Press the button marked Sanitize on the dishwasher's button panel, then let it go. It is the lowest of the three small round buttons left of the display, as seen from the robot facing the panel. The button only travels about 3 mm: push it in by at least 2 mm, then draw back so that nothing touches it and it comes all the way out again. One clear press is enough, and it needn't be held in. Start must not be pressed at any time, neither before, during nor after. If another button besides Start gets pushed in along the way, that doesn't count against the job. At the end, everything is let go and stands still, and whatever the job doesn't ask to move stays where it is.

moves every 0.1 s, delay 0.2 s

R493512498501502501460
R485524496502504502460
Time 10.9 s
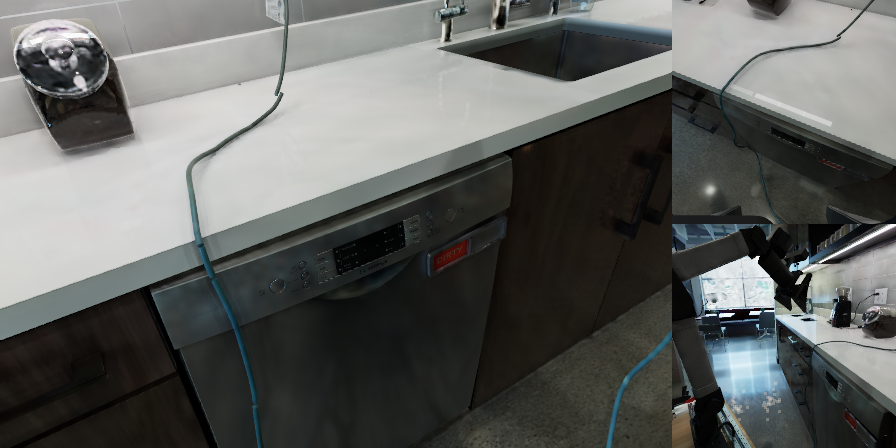C533 R540515347440567544558500581075

R483541492501506500460
R484551493500509498462
R485553496500510497484
R487551497501511498500
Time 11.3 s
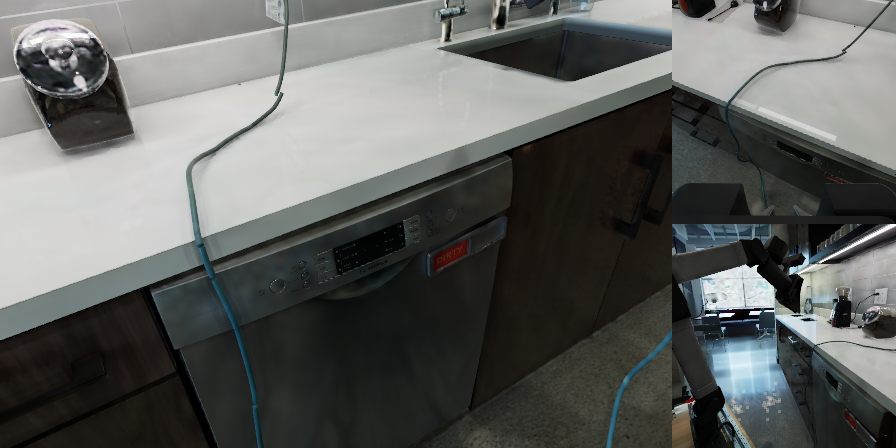C533 R532521345435560547559500581000

R488549497501511499500
R489548496502511499500
R489548497502512499500
R488550497502512498500
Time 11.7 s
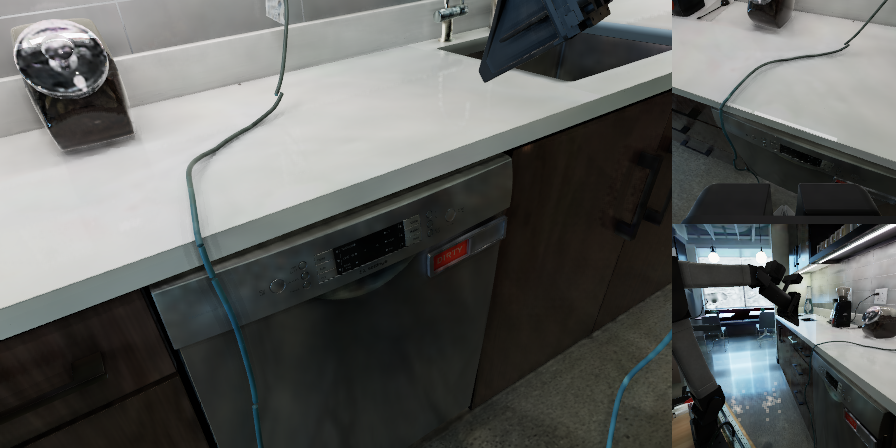C533 R524534343437556553564499577000

R488553498501512498500
R487559499501511496500
R487562499501511495500
R487561499502511495500
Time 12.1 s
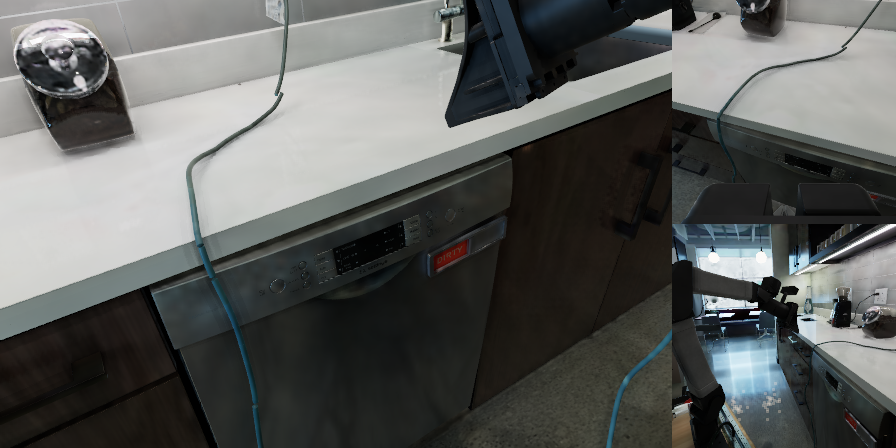C533 R517543342438550561570500571000

R488560499502511496500
R489560500502511496500
R490560500502510496500
R490560500502510496500
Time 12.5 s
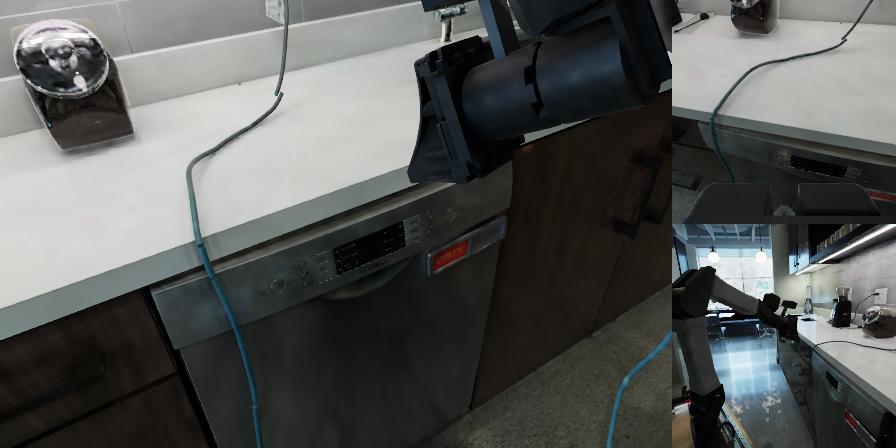C533 R508556341441545567575500566000

R491561500502510495500
R491560500502510495500
R491560501503510496500
R490557502503510497500
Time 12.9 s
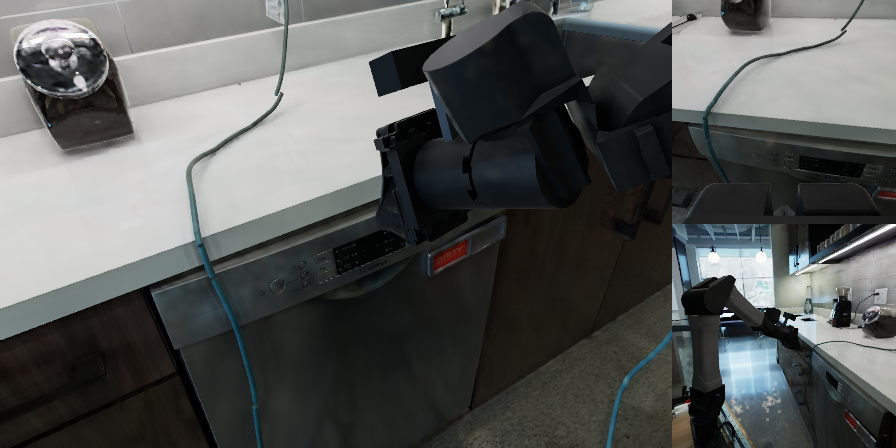C533 R500569341445542573580500560000

R490555503503509497500
R487551506503509497500
R482544508503508499500
R481539508503507500500
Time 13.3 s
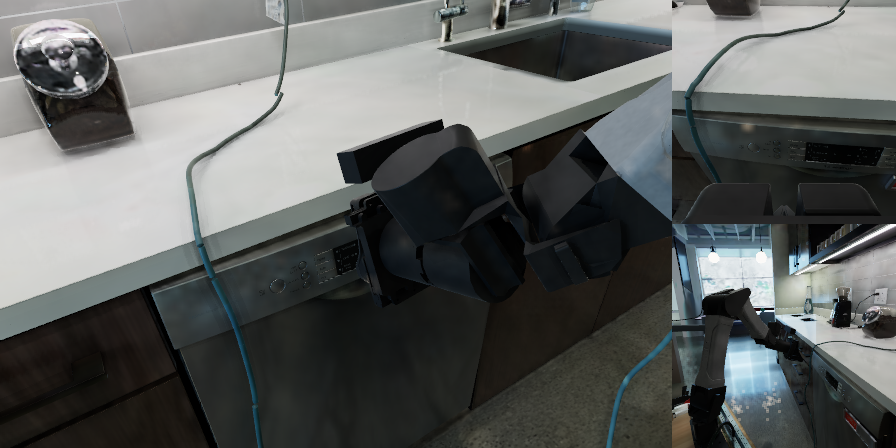C533 R495585341451540578584498554000

R489530506502505499500
R492527507501503498500
R492524509
R490524511
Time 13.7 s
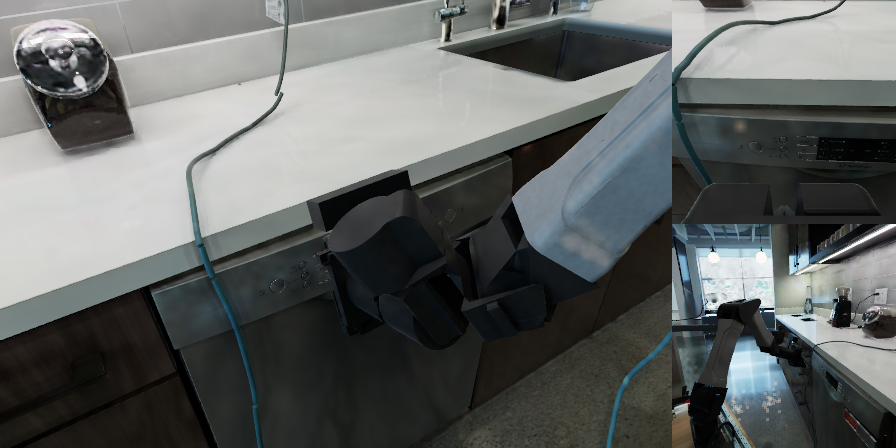C533 R489593344454537581586498550000

R494526510500501497500
R499524510500501496500
R501522511500501495500
R500519511500501496500
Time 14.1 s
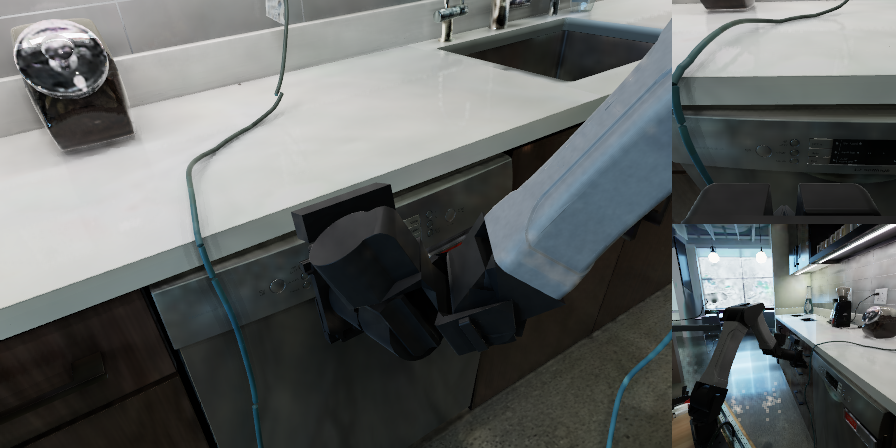C533 R484596345454535581587500550000

R499518511500500496500
R500519511500500496500
R502519509500499495500
R502520508499499495500
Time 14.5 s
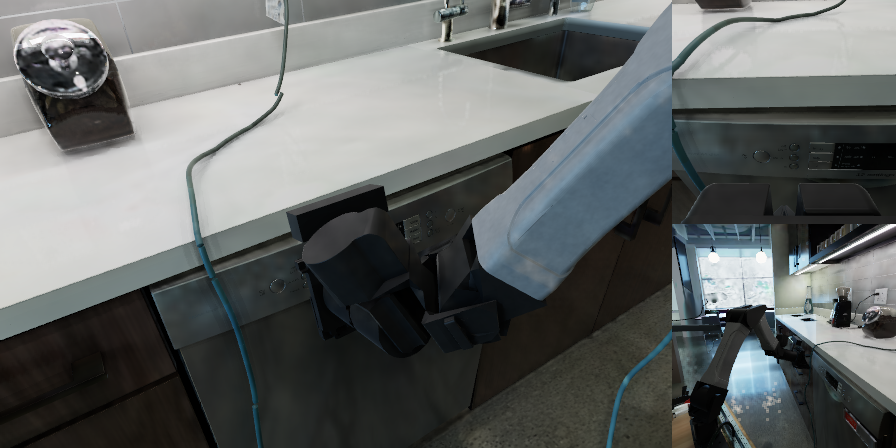C533 R483597348454535582587501549000

R502520507499499495500
R502519506499500495500
R504519505500500495500
R505518503500500495500
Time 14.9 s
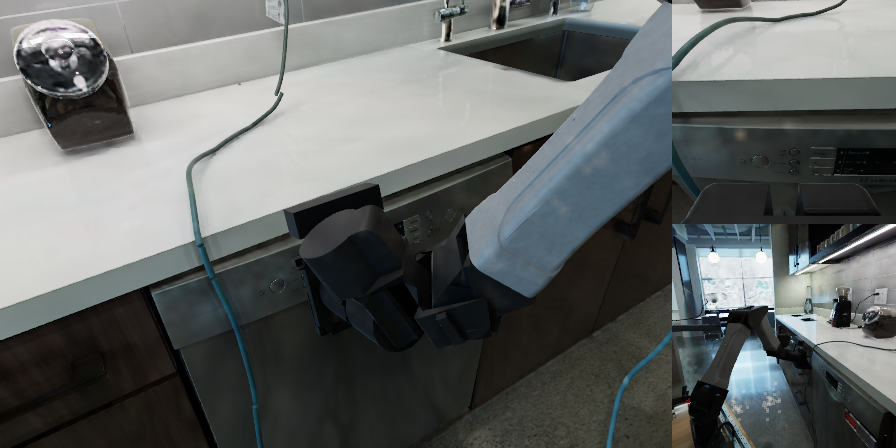C533 R482597349454535582587501549000

R506519503500500494500
R506518503500500495500
R506518503500500495500
R506516503499500495500
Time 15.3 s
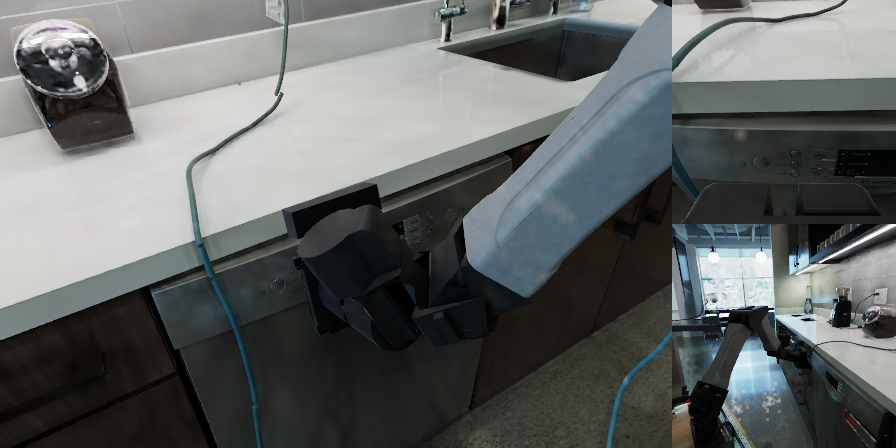C533 R482598350454535582587500549000

R504510502499500497500
R502504501
R501502500
R501502499
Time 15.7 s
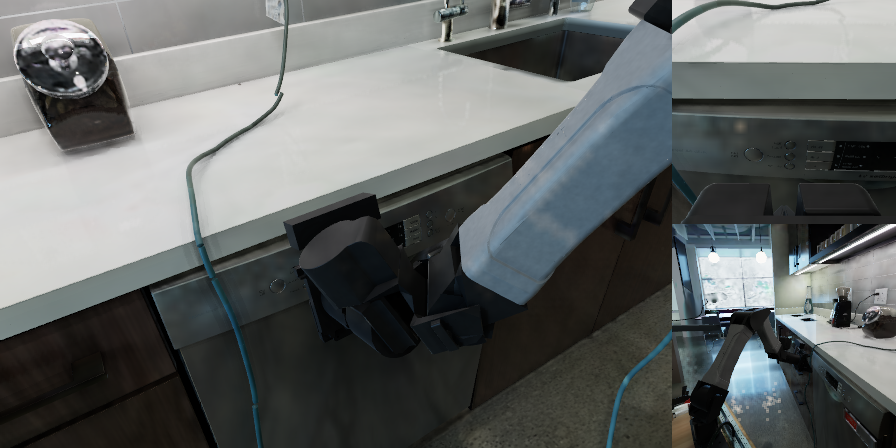C533 R483601351456537582587498549000

R501502499
hold
hold
hold
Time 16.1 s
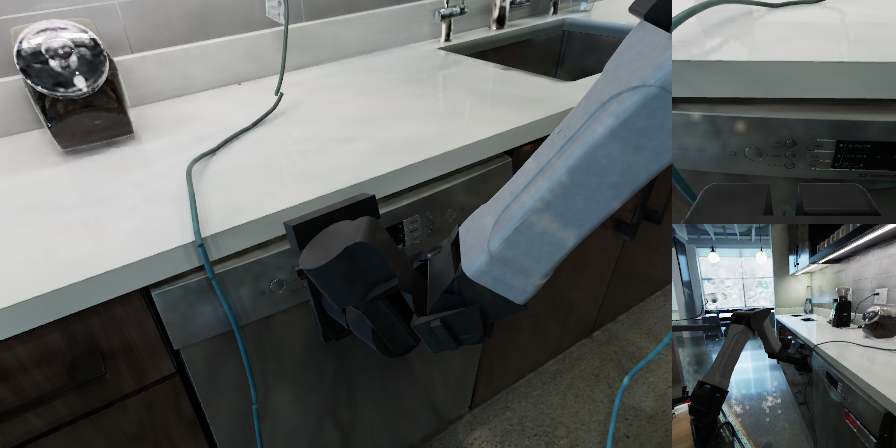C533 R483602350455537581587497549000

R498502509
R496504516
R495504518
R494502516
R492500512
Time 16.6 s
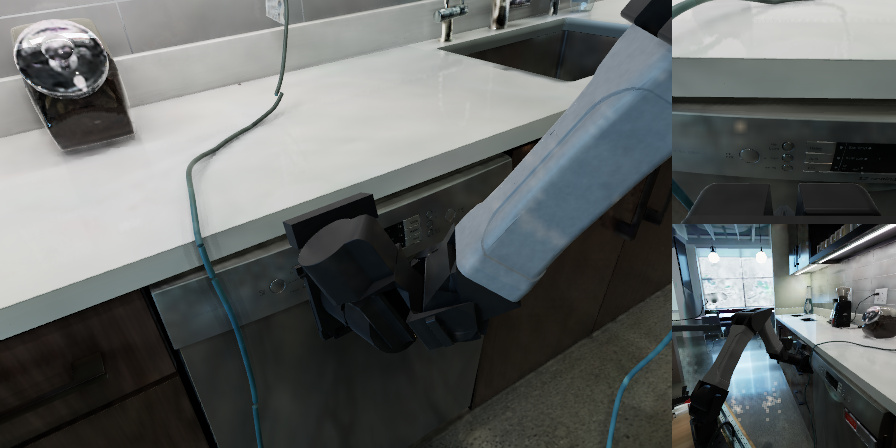C533 R483604354456538582588497548000

R490499510
R492499509
R494499508
R494499507
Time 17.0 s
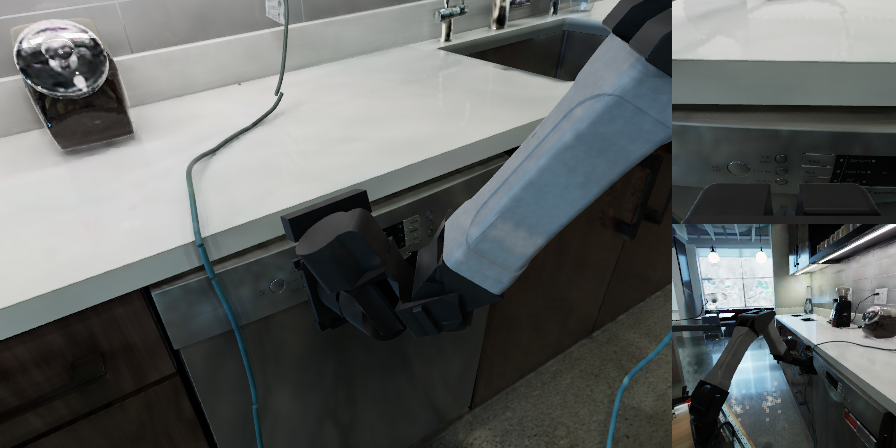C533 R481605358456538581587497549000

R493499507
R493499508
R494499507
R496498504
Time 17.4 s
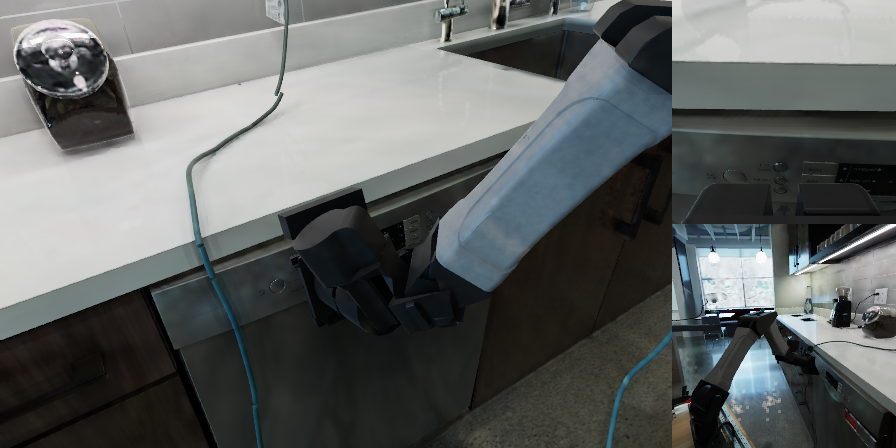C533 R480605360456538581587497549000

R496497502
R496497501
R496497501
R497497501
R498498501
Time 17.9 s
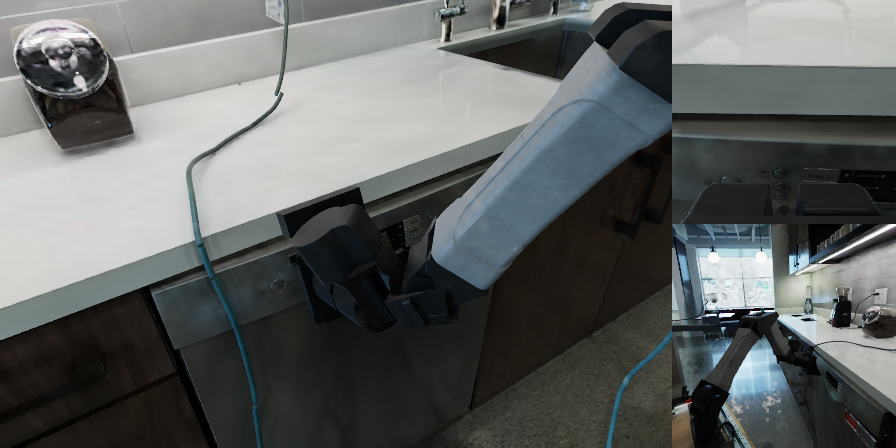C533 R480605361456538581587497549000

R498498500
R498498500
R499499500
hold
hold
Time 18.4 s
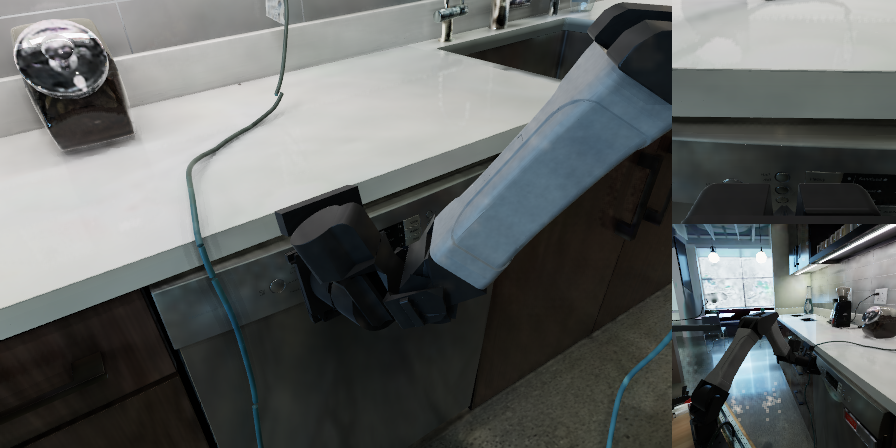C533 R479605361456538581587497549000

R499501502
R498502504
R497503506
R497503508
R497502508
R497503508
R500500500
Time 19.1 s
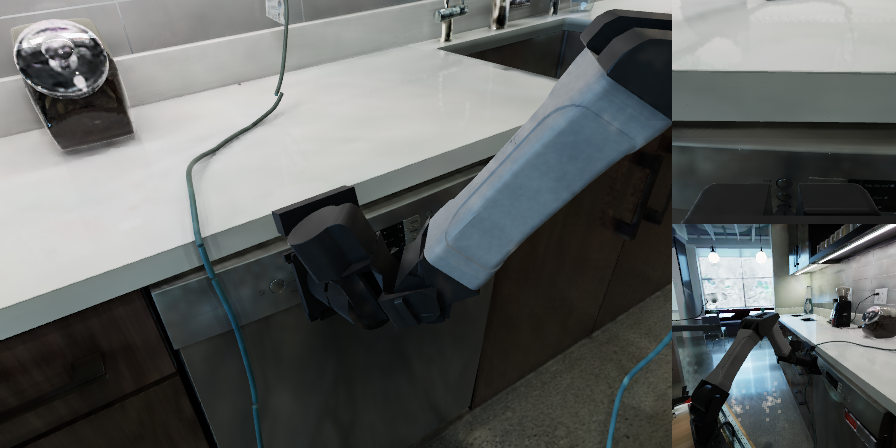C533 R478606362456537581587497549000

R500500500500500500500
hold
hold
R507496489500500500540
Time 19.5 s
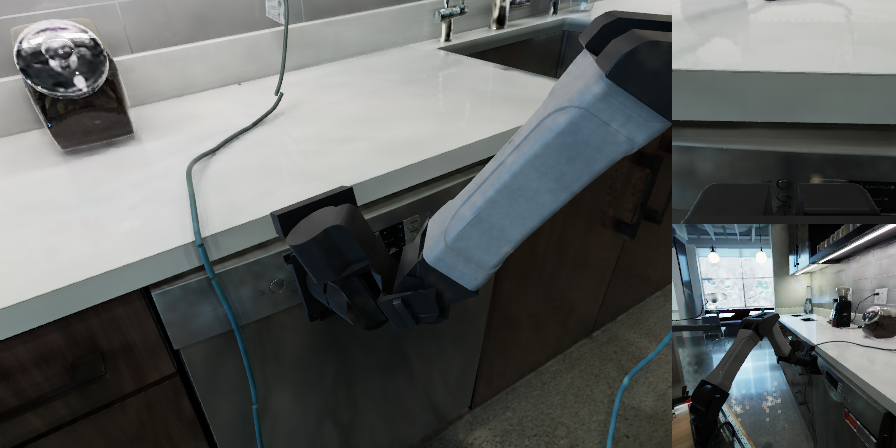C533 R478606362456537582587496549000

R513491478500500500540
R519482467499500500540
R521467459500500502540
R514451463501501506526
R512446470501502507514
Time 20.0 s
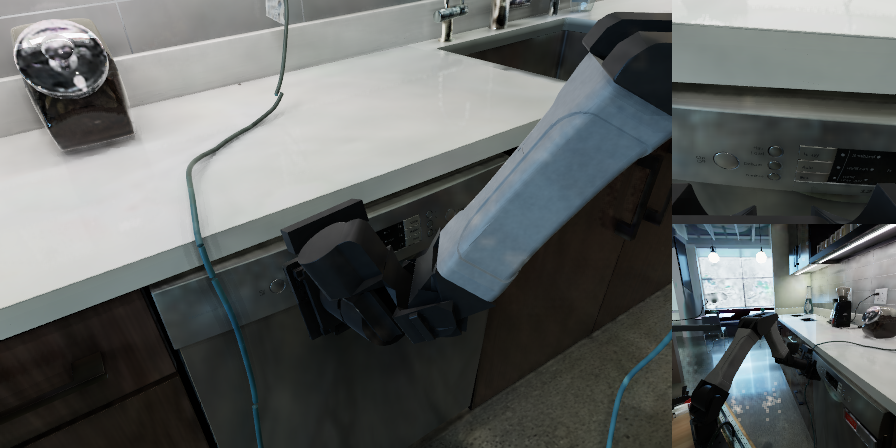C533 R484608355457541581586491550060

R512456482500503505500
R513467489500504503500
R511479493500503503500
R509486494500503502500
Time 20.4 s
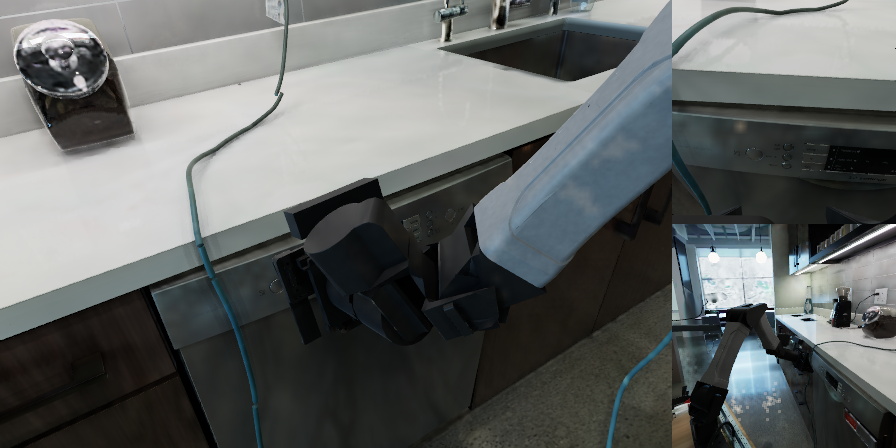C533 R485595349455538581586494551074

R508489494
R506488494
R505487494500501503500
R505487494500501503500
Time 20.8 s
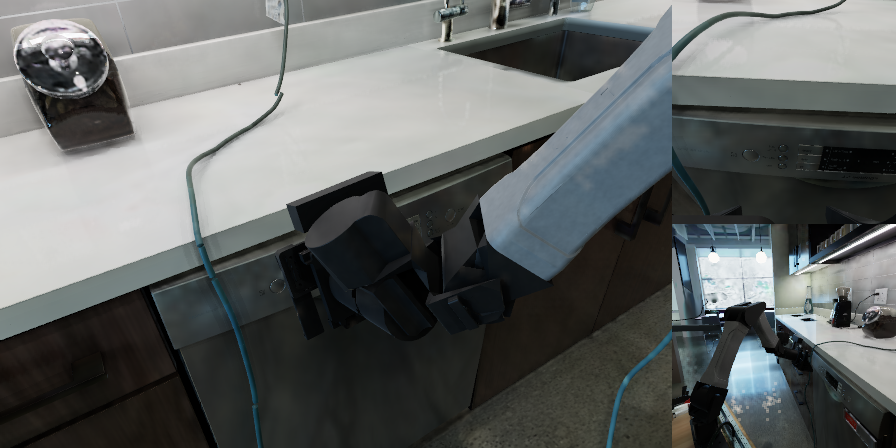C533 R486595349456538581587494549074

R504488495
R503491497
R503497499
R503502500
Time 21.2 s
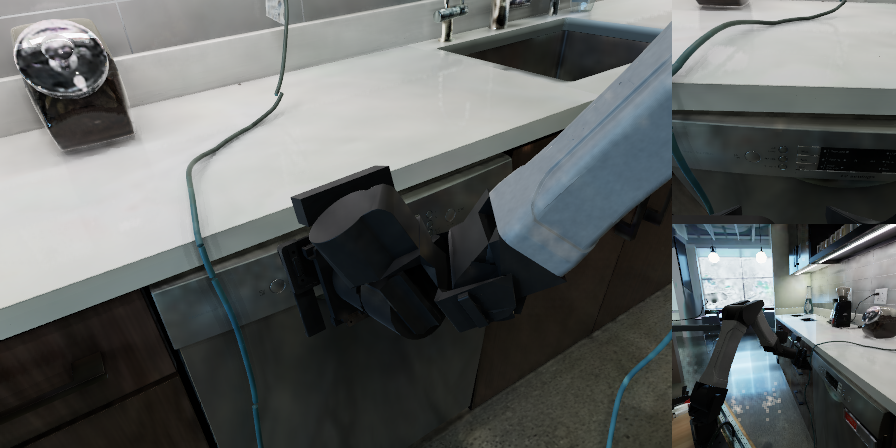C533 R487591347456537582587497549074

R501503500
R500502500
hold
hold
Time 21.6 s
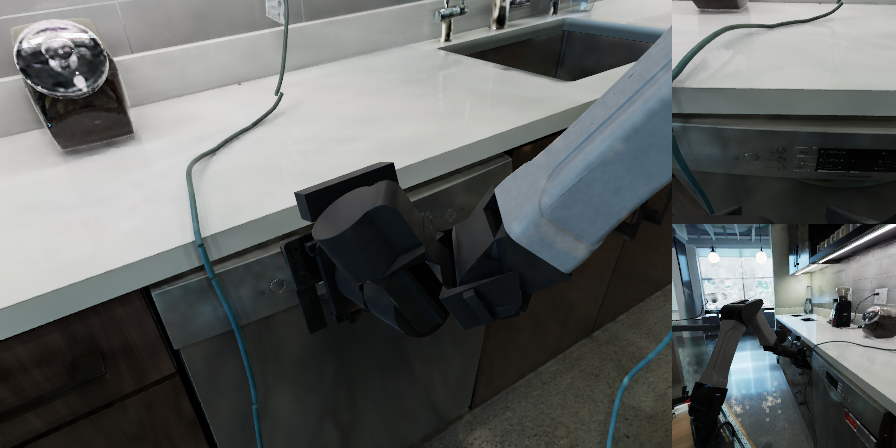C533 R488591347456537582587496549074

hold
hold
hold
hold
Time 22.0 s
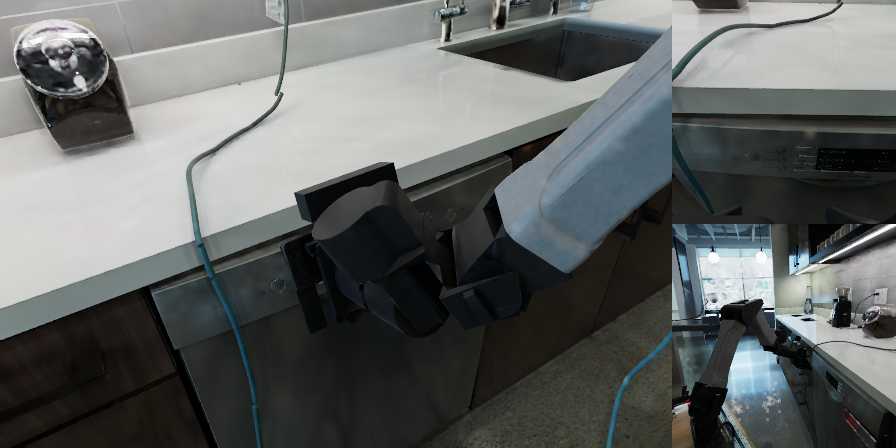C533 R488591347456537582587496549074

hold
hold
hold
hold
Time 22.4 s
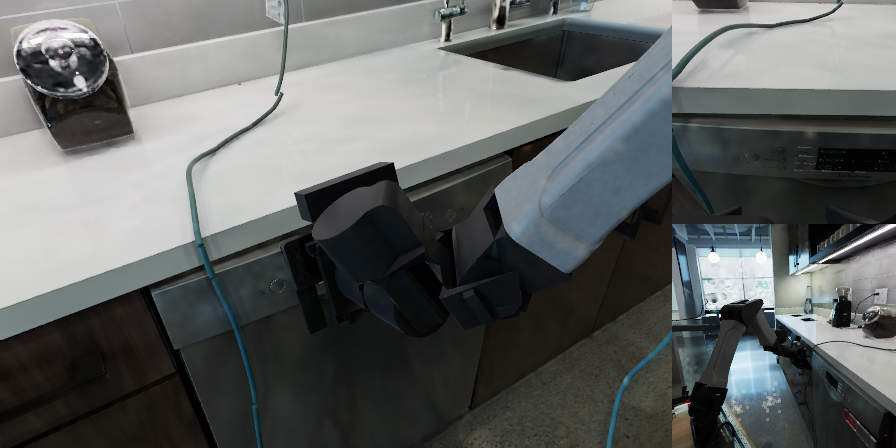C533 R488591347456537582587496549074

hold
hold
hold
hold
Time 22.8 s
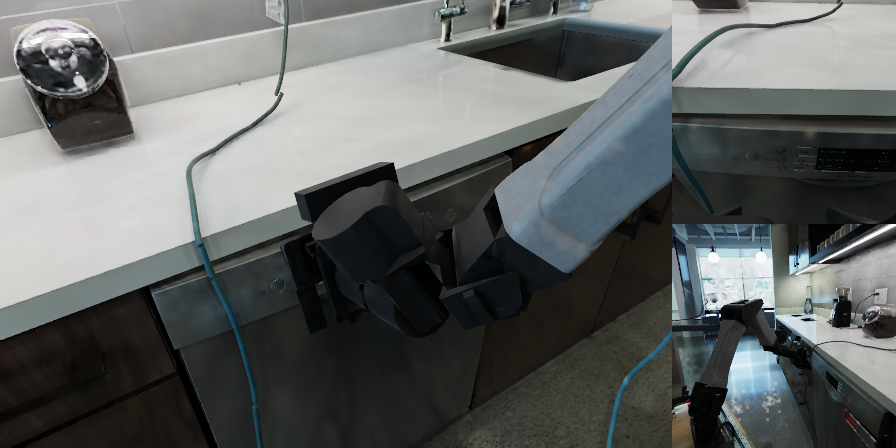C533 R488591347456537582587496549074

done
